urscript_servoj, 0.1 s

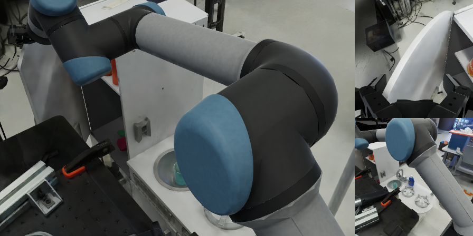R joints -174 -38 50 -146 -94 22, 943 212 394, 69 -1 -73, -23 -95 -21, 85. Camera 118 403 914, 58 -41 -70, -58 -81 0
servoj([-3.0402, -0.6596, 0.8751, -2.5429, -1.6462, 0.3909])
rq_move(1)

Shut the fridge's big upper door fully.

servoj([-3.0594, -0.7075, 0.9564, -2.5824, -1.6231, 0.3267])
